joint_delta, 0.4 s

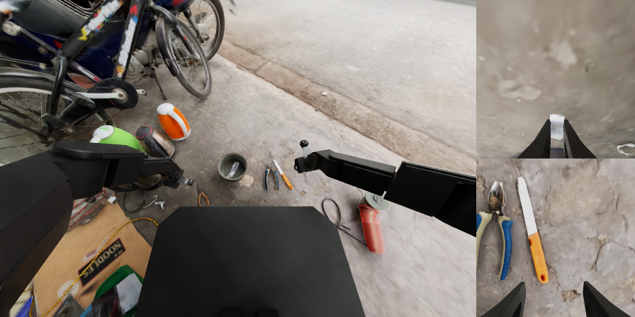R joints -34 45 75 -85 -69 -29 42, 507 -280 150, 25 4 -97, 19 -98 1, 49. L joints 47 -33 -113 47 10 -34 -16, 466 375 34, 1 21 -98, -97 24 4, 11. Torso joints 329. Base. Camera 217 24 752, 49 1 -87, 0 -100 -1

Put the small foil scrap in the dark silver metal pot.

R500500500500500500500501 L540461561617612482381496 B500500501
